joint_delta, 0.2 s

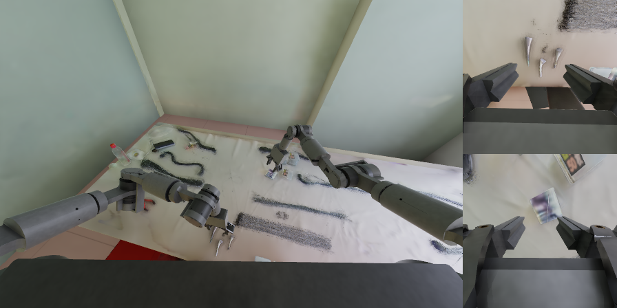R joints 151 -82 -84 -28 10 79 69, 742 -268 101, 14 7 -99, -86 -48 -15, 53. L joints 33 95 -7 -96 -54 94 -100, 325 63 152, -1 0 -100, -23 -97 0, 72. Torso joints 40. Base. Camera 108 -2 892, 69 1 -72, 1 -100 0

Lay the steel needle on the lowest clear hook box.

R497497500483499519505514 L500500500500500500500502
